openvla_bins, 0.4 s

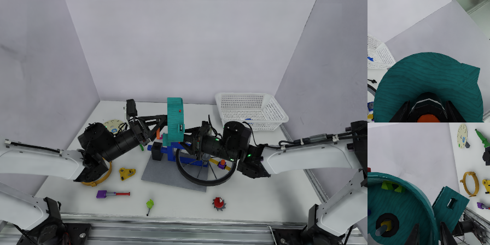R -14 44 582, -90 -25 36, -2 85 53, 24. L -67 -5 547, 84 -50 20, 7 -27 -96, 35. Camera 666, 2 -75 -66

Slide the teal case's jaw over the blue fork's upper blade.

128 128 128 127 128 128 0 128 128 128 128 128 128 0
